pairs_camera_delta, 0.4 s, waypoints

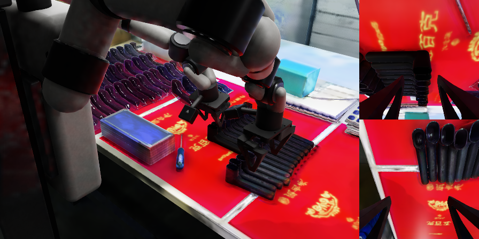R 195 89 846, 1 87 49, 70 -36 62, 90. L 98 1 1081, 18 74 65, -73 -34 59, 51. Camera 631, 0 -86 -51

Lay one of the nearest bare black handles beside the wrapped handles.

R: position x=+0 y=+0 z=+0 rotation rx=+0.0 ry=+0.1 rz=+0.1 grip=-1 | L: position x=+1 y=+25 z=+19 rotation rx=+0.1 ry=-1.0 rz=+0.0 grip=+1
